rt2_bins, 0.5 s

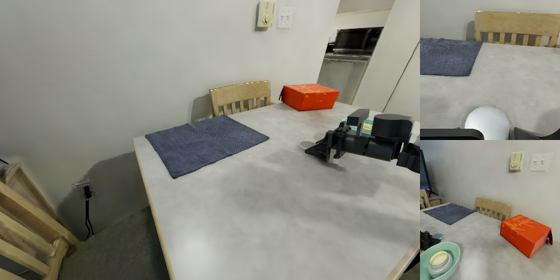R 457 70 9, 97 15 -19, 15 -99 1, 74. Camera 183 636 351, 76 -40 -51, -48 -88 -3

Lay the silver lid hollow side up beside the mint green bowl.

0 128 128 128 128 128 128 0
